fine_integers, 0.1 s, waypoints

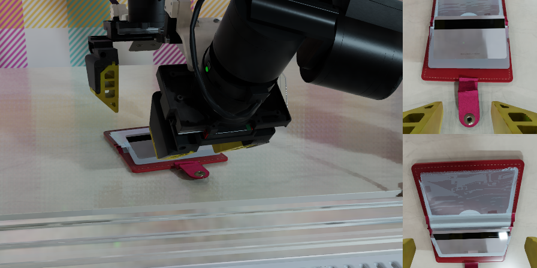R 226 29 53, -5 0 -100, 22 -97 -1, 92. L 108 -1 35, 68 18 -72, 25 -97 -1, 40. Camera -373 65 197, 94 -14 -30, -14 -99 0
22649,2877,5311,-31201,-3552,719,9244,10816,-95,3533,-27962,-3444,-11376,4017

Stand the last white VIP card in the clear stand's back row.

22423,2708,4311,-31226,-3694,463,9300,11212,-153,1733,-27915,-3557,-11357,3982
